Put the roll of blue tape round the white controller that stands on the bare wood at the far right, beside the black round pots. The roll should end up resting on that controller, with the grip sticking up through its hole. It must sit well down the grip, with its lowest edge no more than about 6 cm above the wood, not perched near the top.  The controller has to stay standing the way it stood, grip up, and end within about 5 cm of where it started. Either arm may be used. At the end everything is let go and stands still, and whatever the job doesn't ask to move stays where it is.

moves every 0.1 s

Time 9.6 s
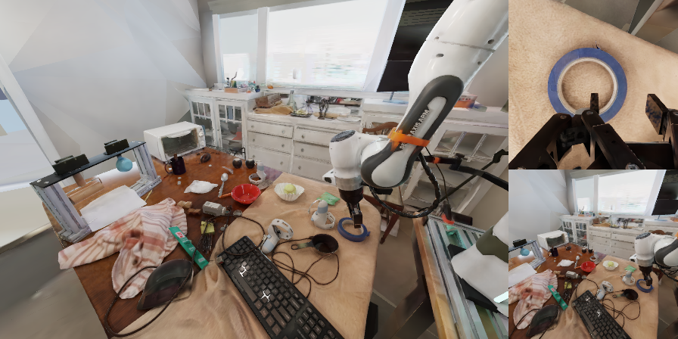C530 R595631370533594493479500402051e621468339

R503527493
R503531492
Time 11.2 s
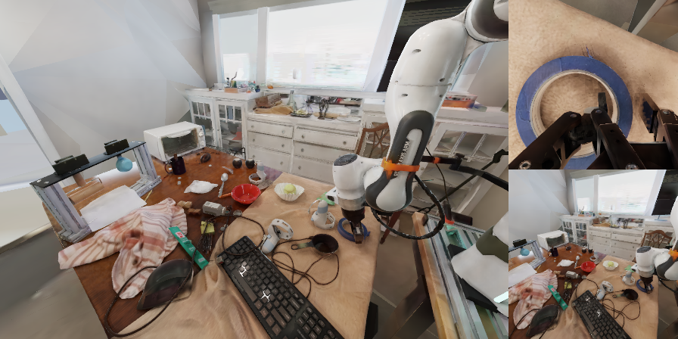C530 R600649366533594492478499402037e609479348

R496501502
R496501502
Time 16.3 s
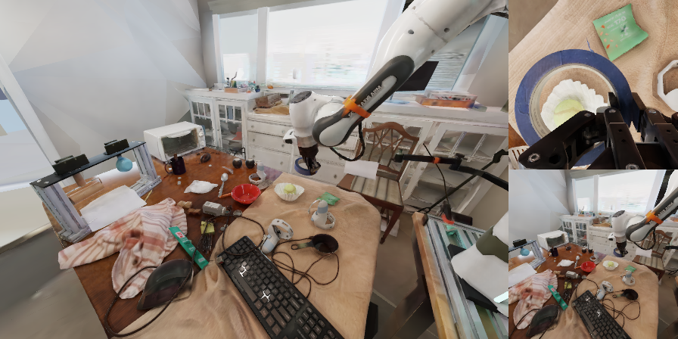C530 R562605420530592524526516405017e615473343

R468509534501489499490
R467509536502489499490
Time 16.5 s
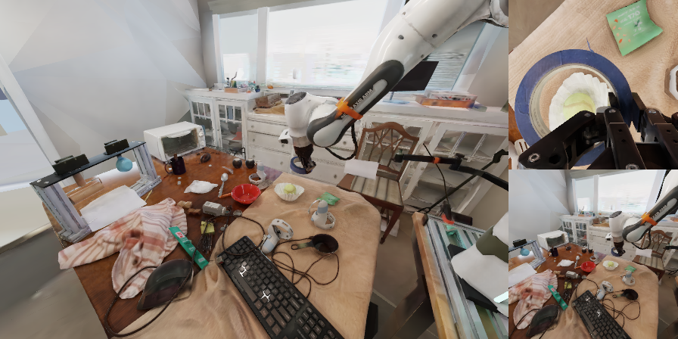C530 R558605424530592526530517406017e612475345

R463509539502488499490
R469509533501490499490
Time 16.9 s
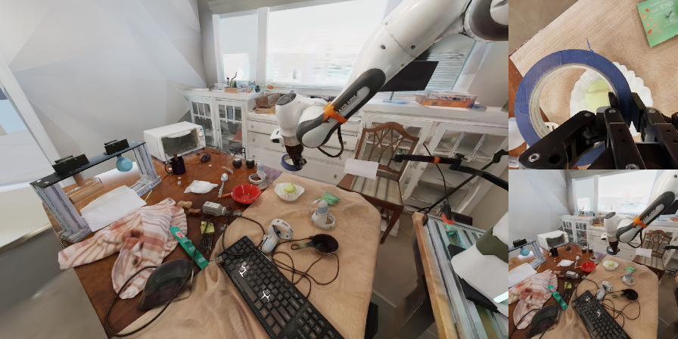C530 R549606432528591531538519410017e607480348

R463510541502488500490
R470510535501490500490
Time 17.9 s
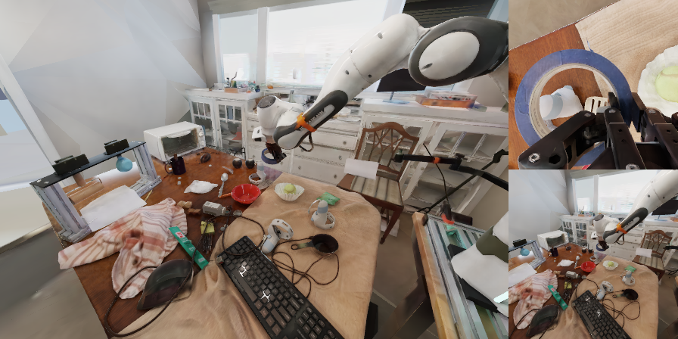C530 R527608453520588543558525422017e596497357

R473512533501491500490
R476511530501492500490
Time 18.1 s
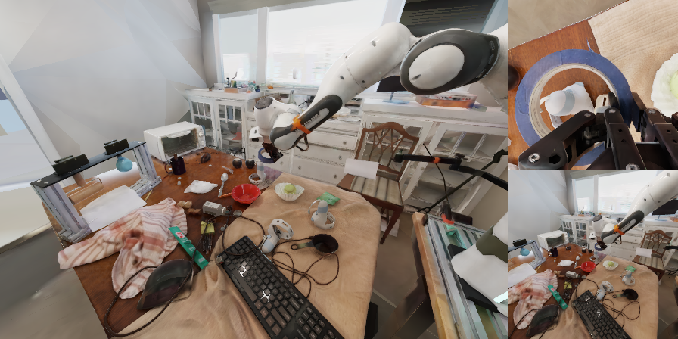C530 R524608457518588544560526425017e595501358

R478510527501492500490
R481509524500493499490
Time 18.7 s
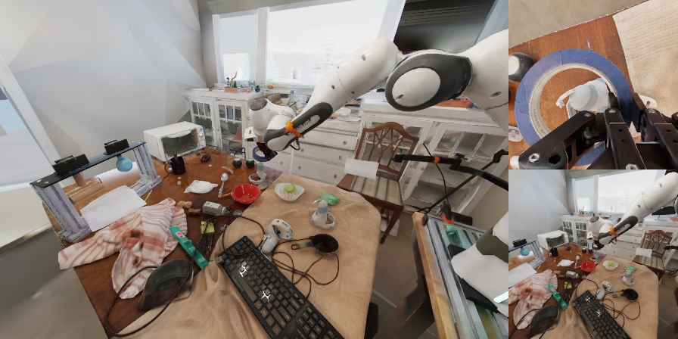C530 R517609463516587547565527429017e593509361

R492508515499496500490
R492508514499496500490
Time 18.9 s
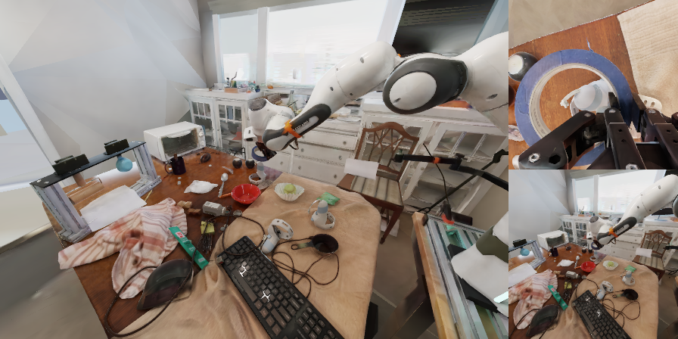C530 R516609465515586548566527430017e592511362

R494508512499496500490
R496508511498497500490
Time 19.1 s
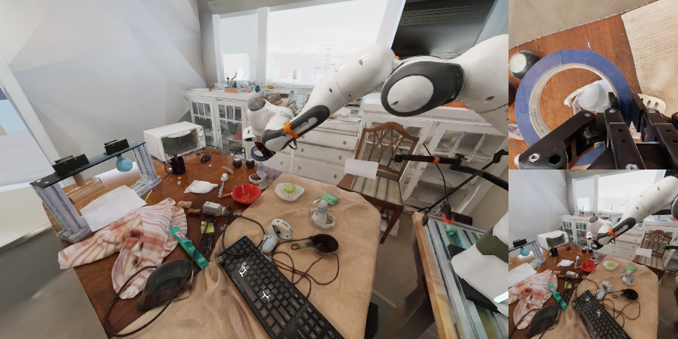C530 R515609465515586549567527431017e592512362

R498508509498498500490
R499508508
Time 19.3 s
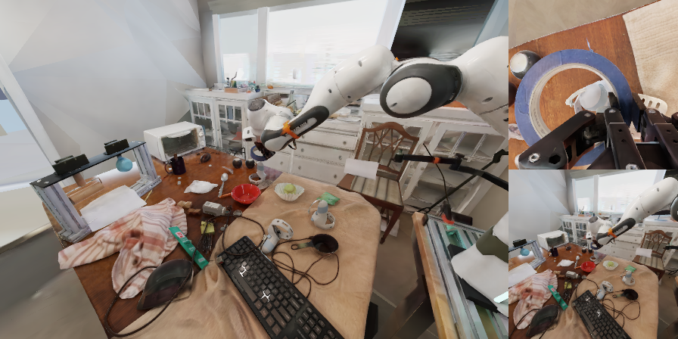C530 R515609466515586549567527431017e592513362

R500508507
R500508506
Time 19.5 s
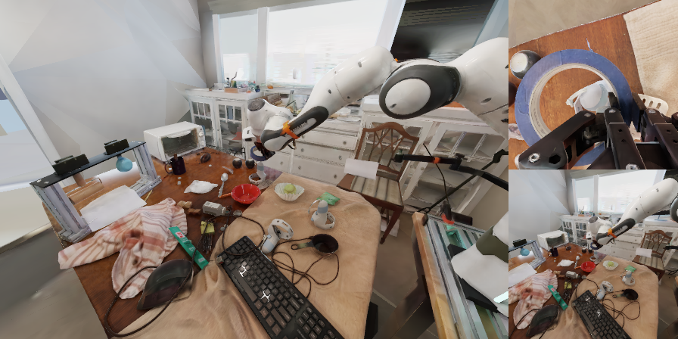C530 R515610466515586548567527431017e592513363

R501507505
R500505504
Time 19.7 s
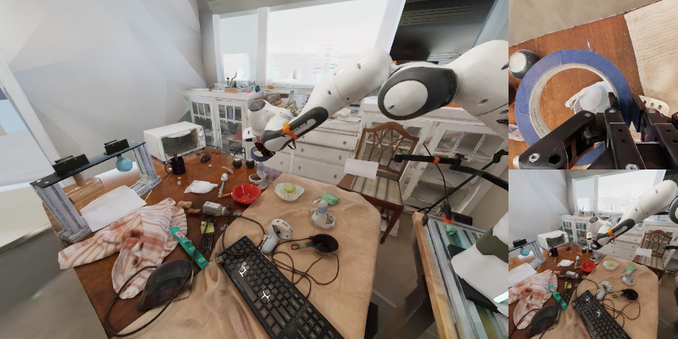C530 R515611467515587548568526431017e592514364

R499502501
R498500499
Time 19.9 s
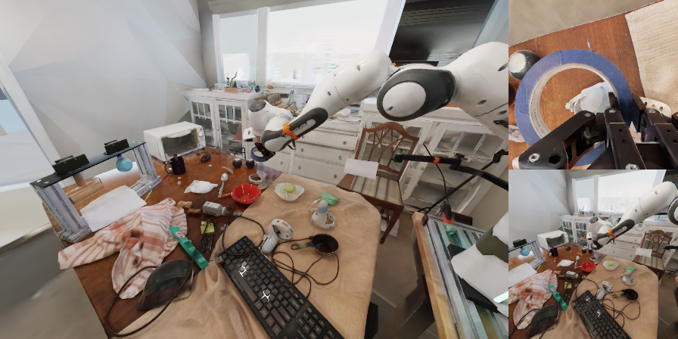C530 R515612468514587547568526431017e592515364

R498499498
R499499498
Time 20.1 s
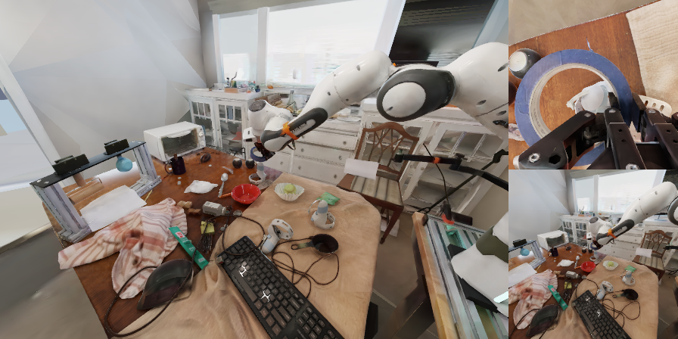C530 R515611468514587547568526432017e592515364

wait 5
R502505500
R504509502
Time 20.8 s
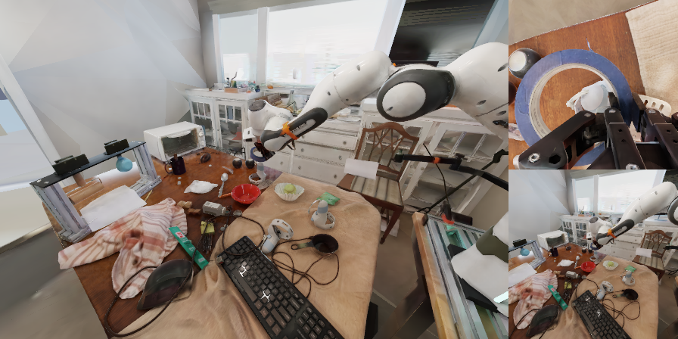C530 R515612468514587547568526431017e592516364

R505517503
R506524504
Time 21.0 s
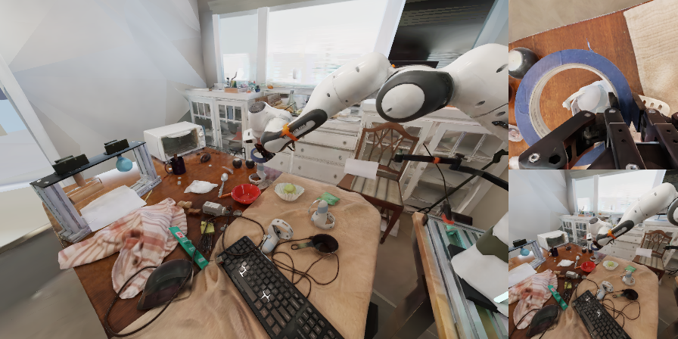C530 R516614467515587547568525431017e592516365

R504529505
R501532506
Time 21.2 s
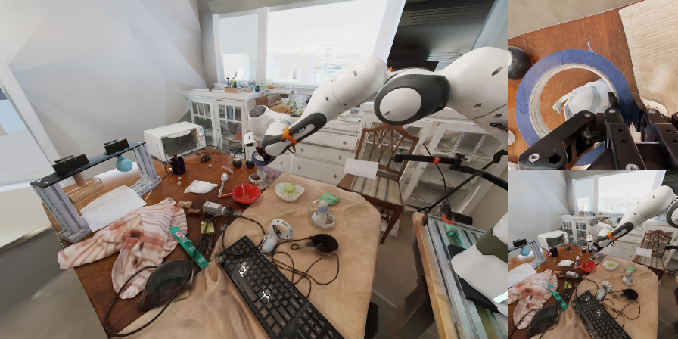C530 R517618467516587546568523431017e592518365

R498533507502500502490
R497533507502500503490
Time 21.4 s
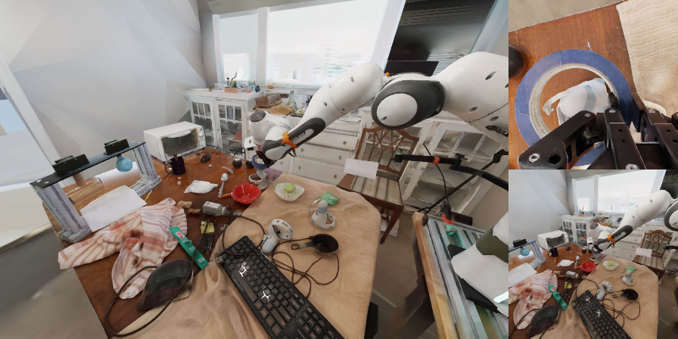C530 R517623466516588545569523431017e591521366

R496533507503500503490
R495531507503500503490
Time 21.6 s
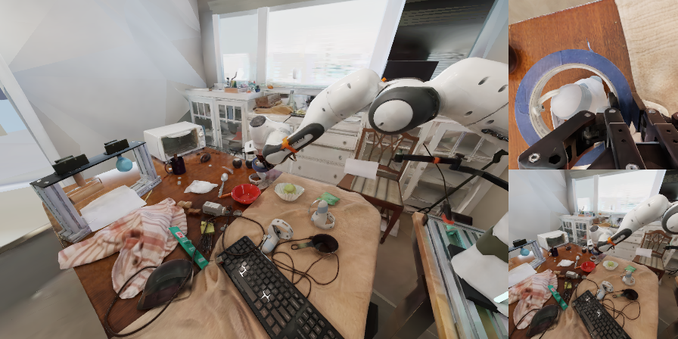C530 R517628466516588545569523431017e591524366

R495522507503501503490
R495518507503501503490
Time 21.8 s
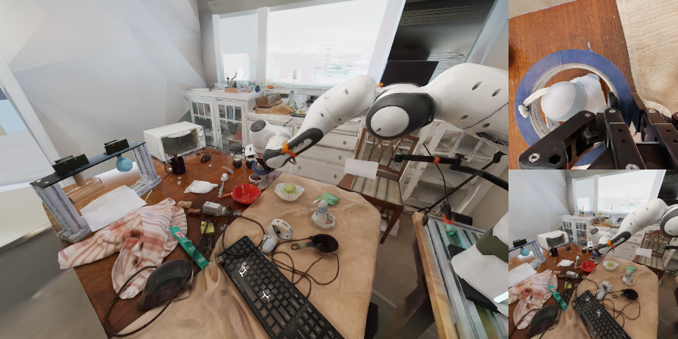C530 R517632466516588545569522431017e590527366

R495515507503501503490
R495514507503501503490
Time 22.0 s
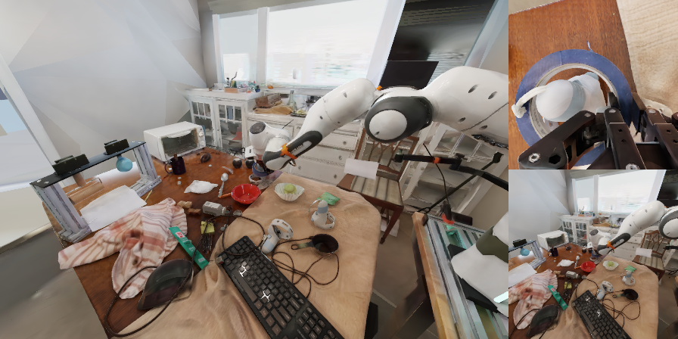C530 R517634466516588545569522431017e590529366

R496511507503501503490
R496510508503500504490
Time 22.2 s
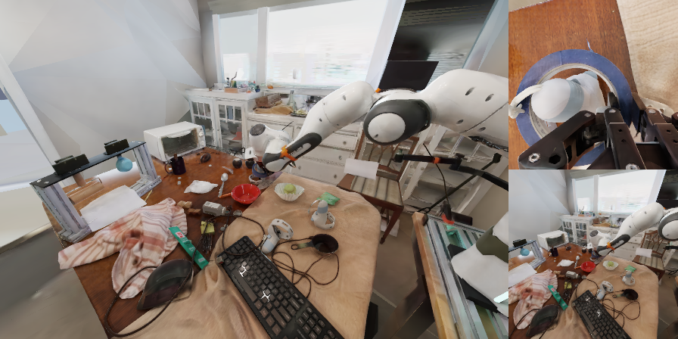C530 R517636466516588545569523431017e590530367

R496510508503500504490
R496510507503501503490
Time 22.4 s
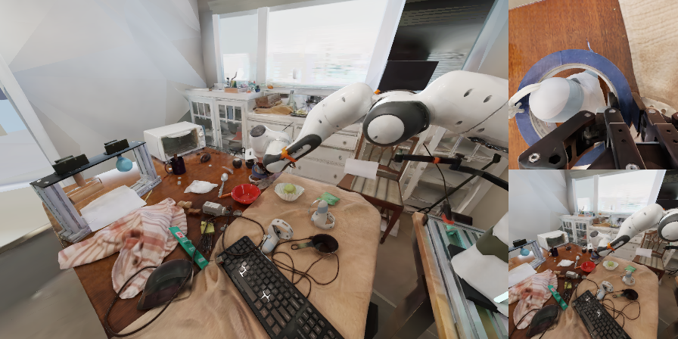C530 R517637466516588546569523432017e590531367

R497509507502501503490
R497509507502501503490
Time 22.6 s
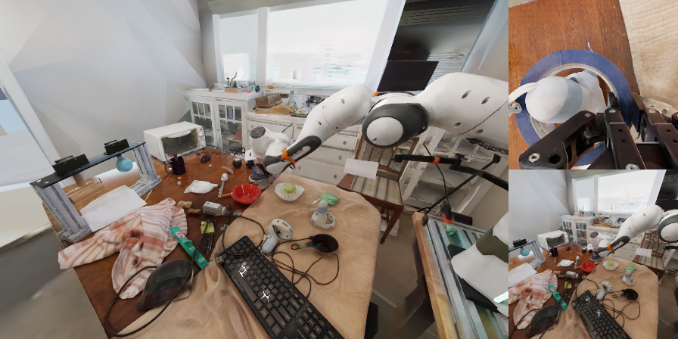C530 R517638466516588546569523432017e590532367

R497509507502501503490
R497507507502501503490
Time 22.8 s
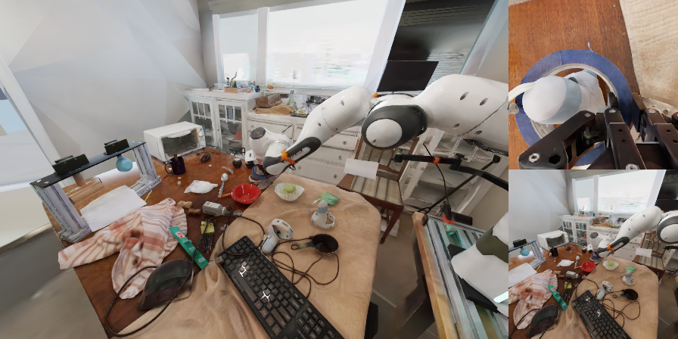C530 R517639466516588546569523432017e590533367

R497505506502501503490
R497503506502501503490
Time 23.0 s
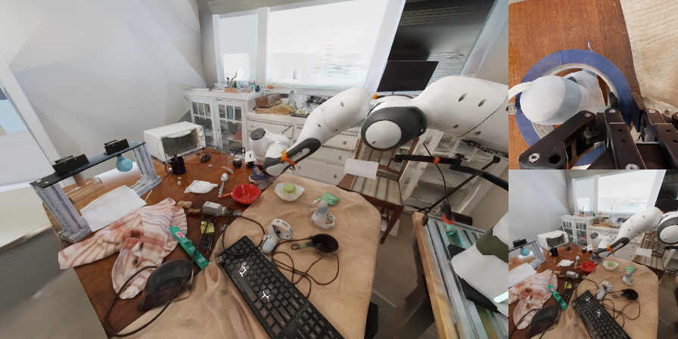C530 R517640466516588546569523432017e590534367

R497502506502501503490
R498501506502501503490
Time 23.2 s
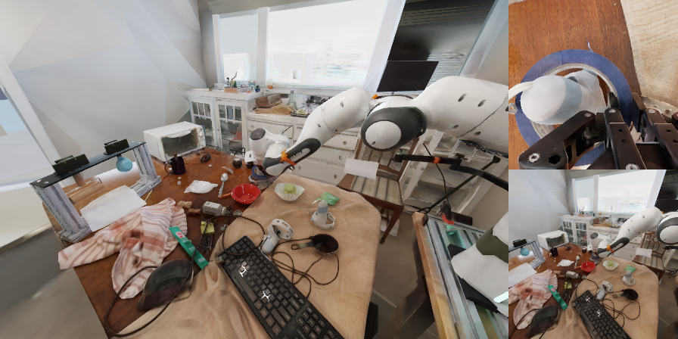C530 R517640467516588546569523432017e590534367

R498501506502501503490
R498502505502501502490
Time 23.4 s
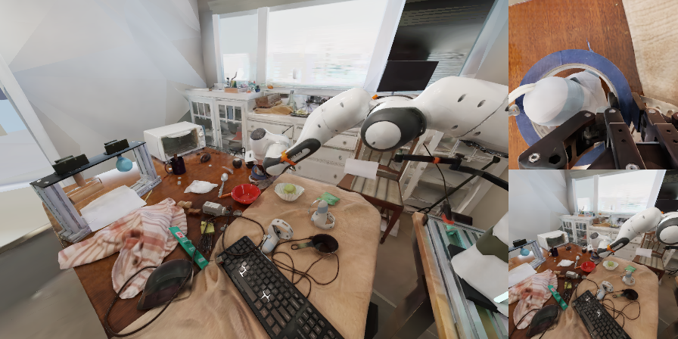C530 R516640467515587546568525431017e590534367

R499502503
R499501502
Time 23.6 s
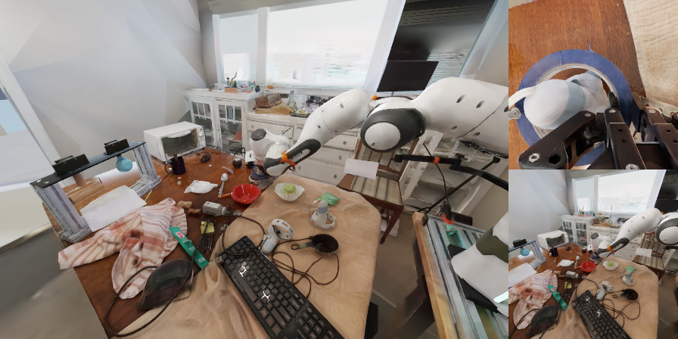C530 R516641468514587547568526431017e590535367

hold
hold
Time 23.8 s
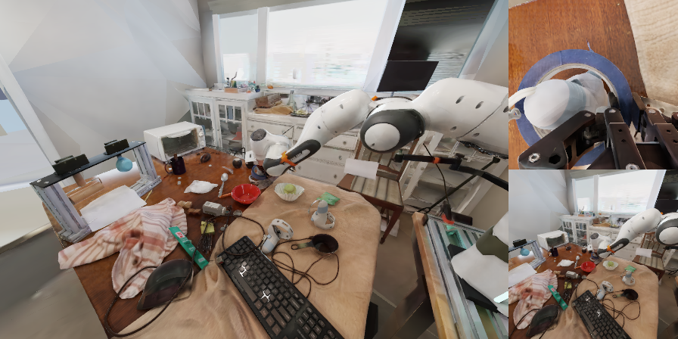C530 R516641468514587547568526431017e590535367

hold
hold
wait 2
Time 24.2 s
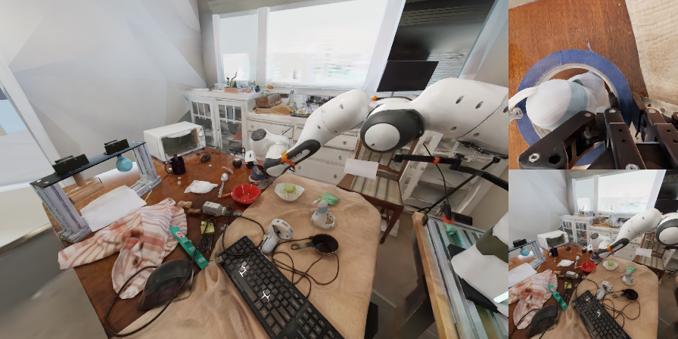C530 R516641468514587547568526431017e590535367

R501500499500499500514
R501500499500499500506
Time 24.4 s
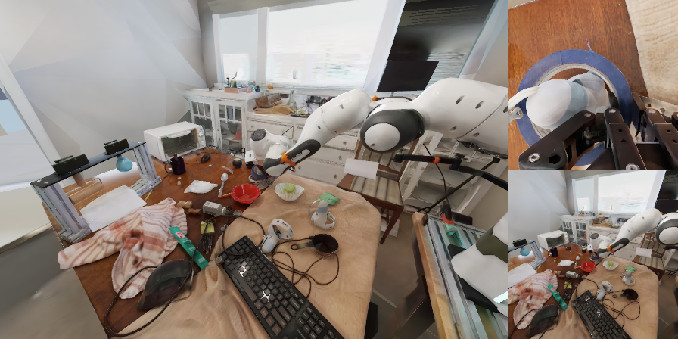C530 R516640468514587547568527431020e590535367

R501500499500500500505
R502500499
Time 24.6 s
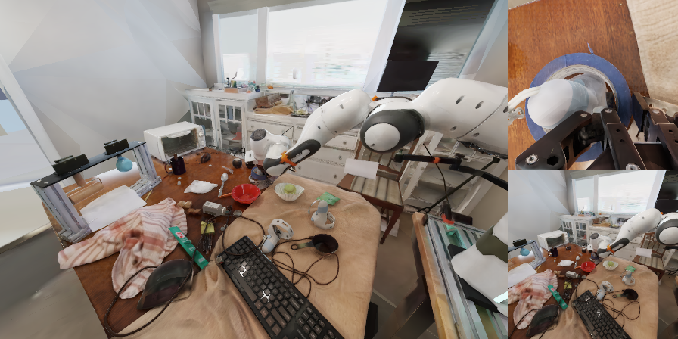C530 R516640468514587547568527431022e590535367

R502500498
R502500498
R502500498
R502500498
R501500499
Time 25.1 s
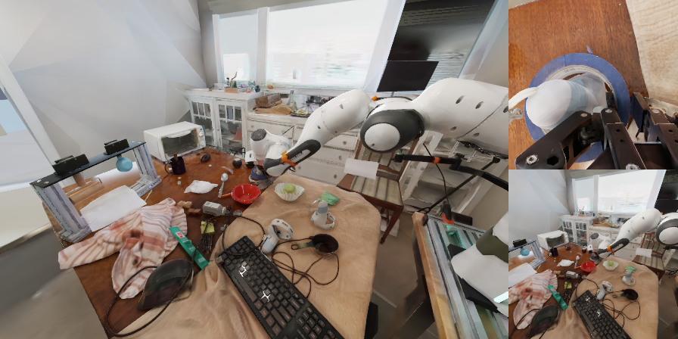C530 R516641468514587547568526431022e590535367

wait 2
R501497498
R501496496
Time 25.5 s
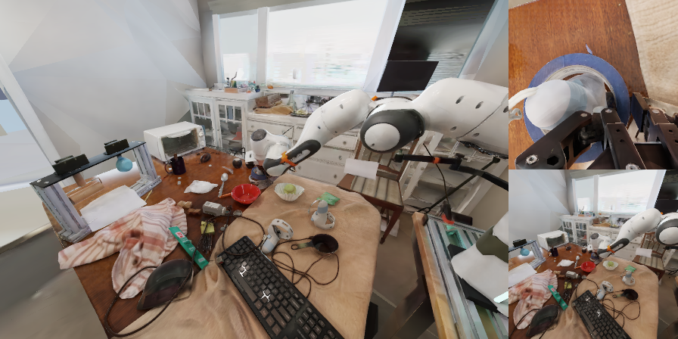C530 R516641468514587547568527431022e590535367

R500490492
R500484488
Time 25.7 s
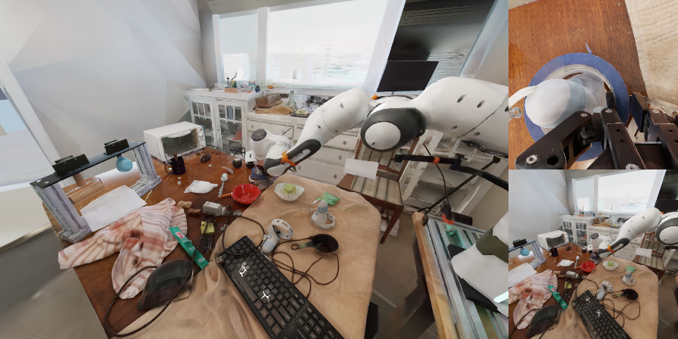C530 R516640468514587547568527431022e590534367

R500473481
R501465476
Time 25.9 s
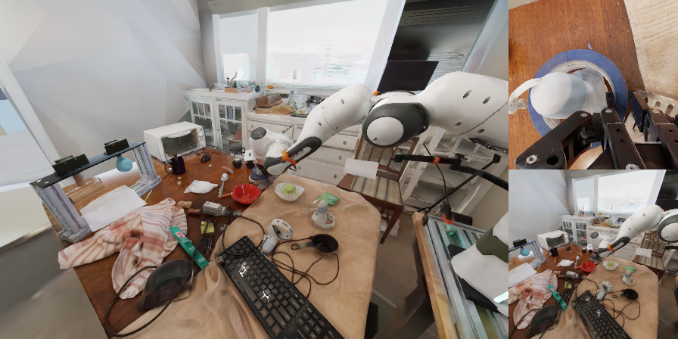C530 R515637466513587548568527432022e589530366

R504455468
R507449462
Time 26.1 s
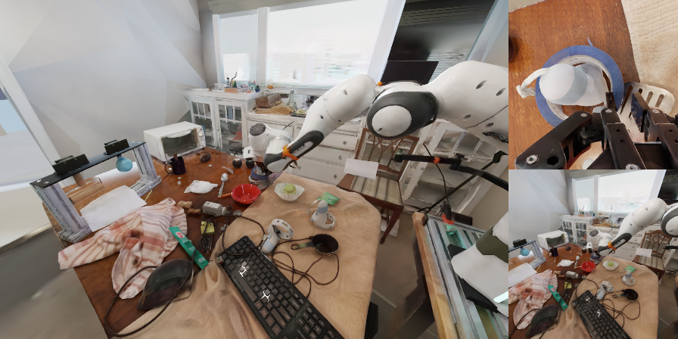C530 R514633463513587548568527432022e589525364

R510448458499500499512
R513450457499500499512
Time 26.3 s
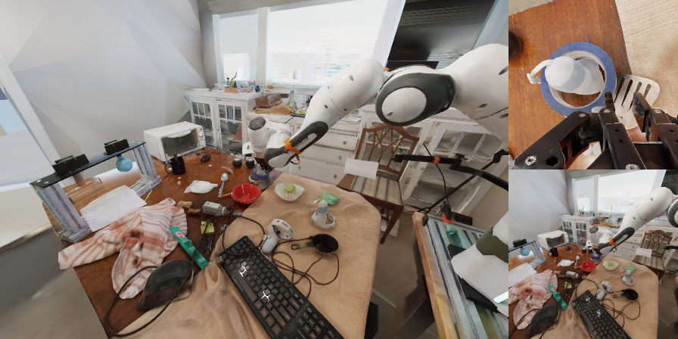C530 R514623457513587548568528432029e590514360

R515457460499500499534
R516463464499500499526
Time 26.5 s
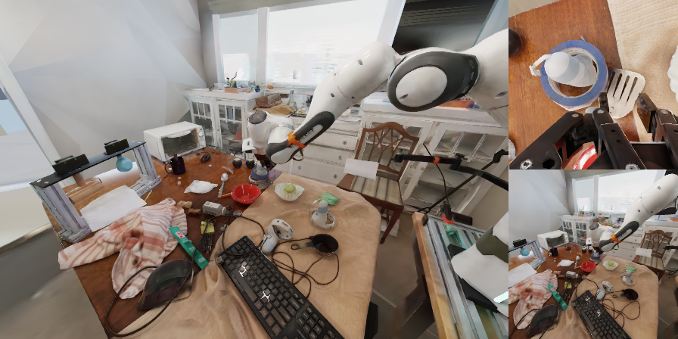C530 R515617451513587548568527432038e591506357

R514472472499500499540
R512479479499500499540
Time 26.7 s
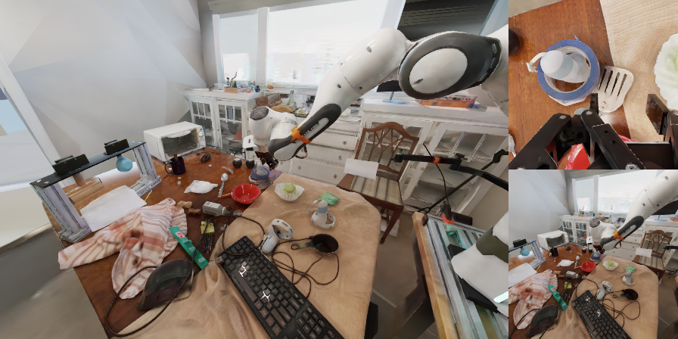C530 R516613447514587548568527432055e592501355

R509487487500500499536
R506493494500500499527
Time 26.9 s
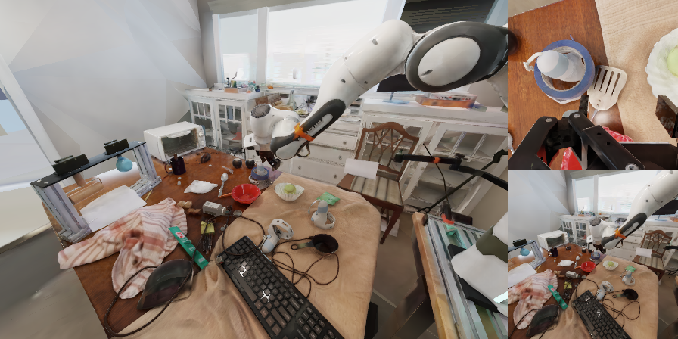C530 R518611445514587547568526432073e593498353

R503496497500500500519
R501497499500500500510
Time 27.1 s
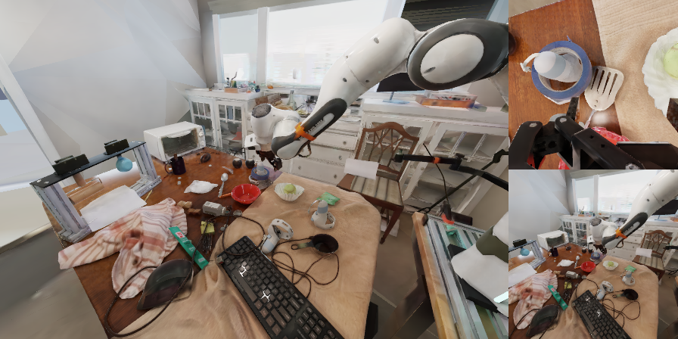C530 R518611445514587547568526431086e594498353

R499496500
R498496501
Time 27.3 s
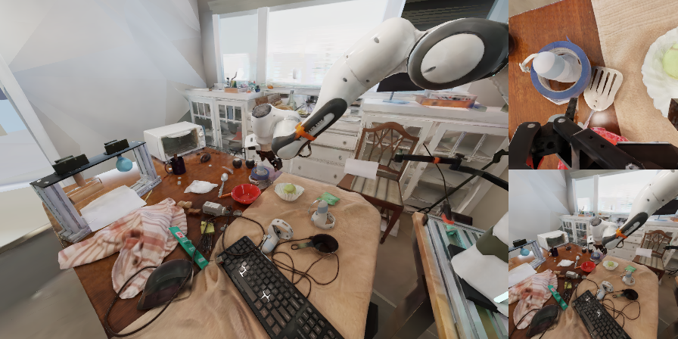C530 R518611445514587547568526431087e594497353

R498496501
R498497501
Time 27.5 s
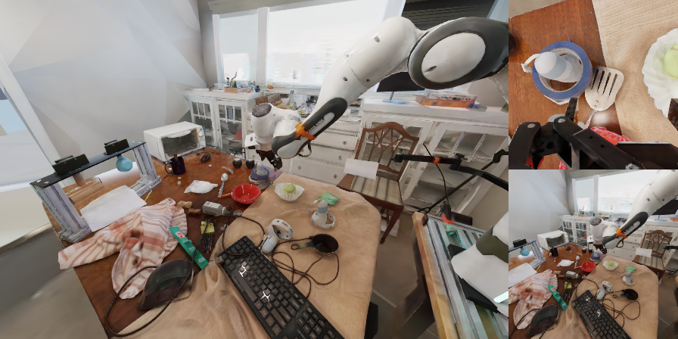C530 R518611445514587547568526431087e594497353

hold
hold
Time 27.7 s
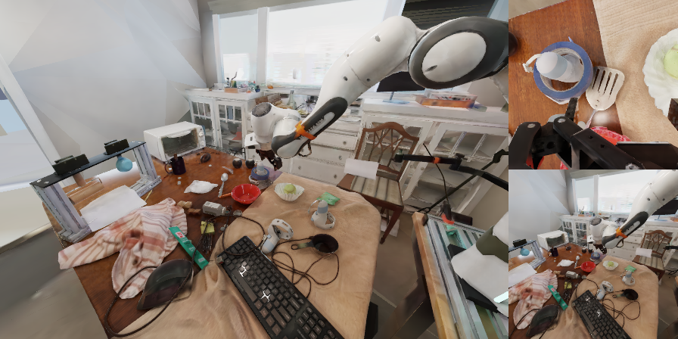C530 R518610445514587547568526431087e594497353

hold
hold
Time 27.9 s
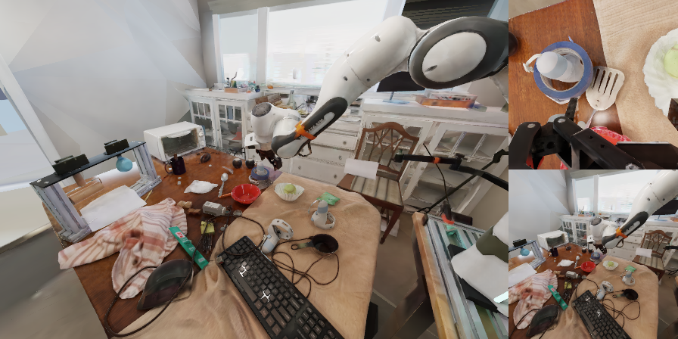C530 R518610445514587547568526431087e594497353

hold
hold
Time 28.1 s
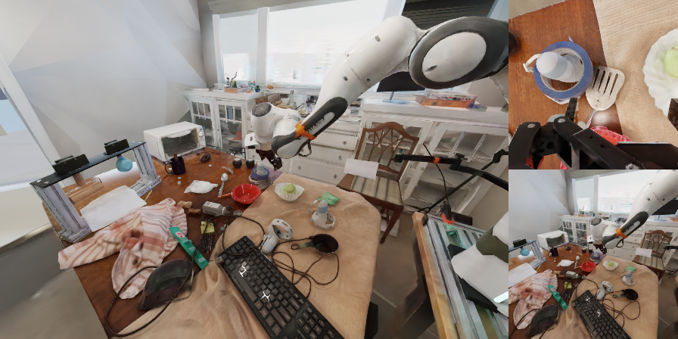C530 R518610445514587547568526431087e594497353

hold
hold
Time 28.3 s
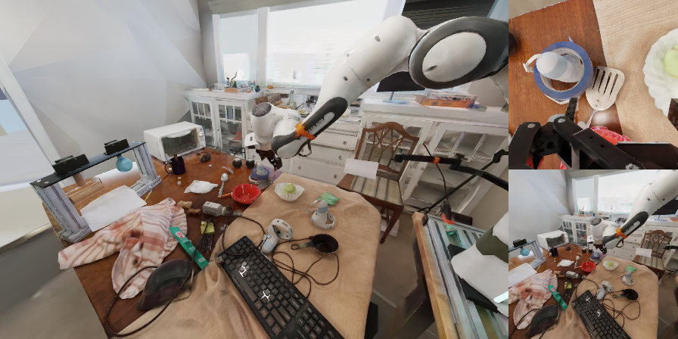C530 R518610445514587547568526431087e594497353

hold
hold
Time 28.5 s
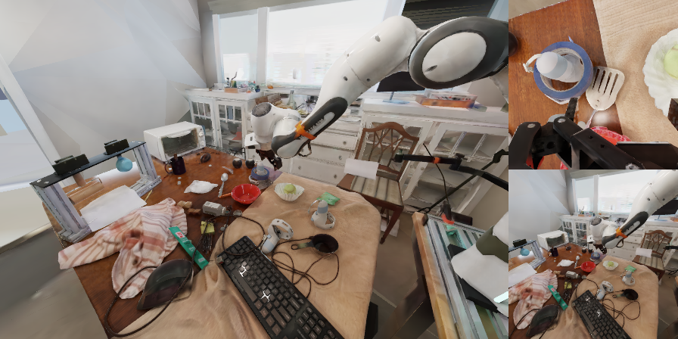C530 R518610445514587547568526431087e594497353

hold
hold
